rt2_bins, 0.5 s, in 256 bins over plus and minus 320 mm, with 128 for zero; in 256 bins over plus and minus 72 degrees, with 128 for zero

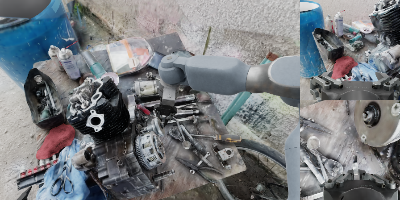R 458 -48 48, -28 14 -95, 33 94 4, 12. L 297 447 235, 74 -33 -59, -40 -92 2, 103. Camera 124 76 901, 48 -10 -87, -20 -98 0

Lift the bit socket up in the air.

0 118 112 151 144 139 116 255 128 128 128 128 128 128 0
